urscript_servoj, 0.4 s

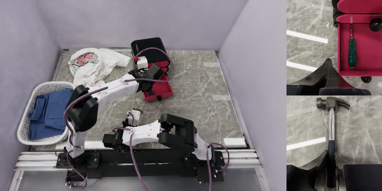R joints 81 125 80 -52 57 97, 170 43 21, 81 -19 -55, -21 -98 1, 16. L joints -50 116 97 -44 -43 -52, 373 7 142, 74 18 -65, 23 -97 -1, 0. Camera -123 9 860, 50 -2 -86, -2 -100 2
servoj([1.4187, 2.1786, 1.3987, -0.9119, 0.9934, 1.6954]) # right
rq_move(207) # right
servoj([-0.8752, 2.0332, 1.7013, -0.7604, -0.7493, -0.8996]) # left
rq_move(255) # left

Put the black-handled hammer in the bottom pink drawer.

servoj([1.4186, 2.1687, 1.4031, -0.9263, 0.9935, 1.6955]) # right
rq_move(255) # right
servoj([-0.8807, 1.9619, 1.6799, -0.8168, -0.7534, -0.9057]) # left
